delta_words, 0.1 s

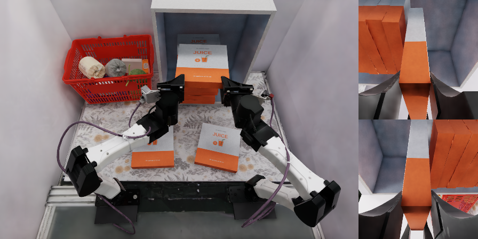R 174 580 518, -2 3 100, 3 100 -3, 35. L 5 584 533, 2 4 100, -1 -100 4, 35. Camera 962, 0 86 52, 100 0 0

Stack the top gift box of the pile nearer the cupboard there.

R right 4 up 8 away 42 tipaway 4 cw 1 tipleft 1 close 35 L right 11 up 1 away 37 tipaway 3 cw 4 close 35
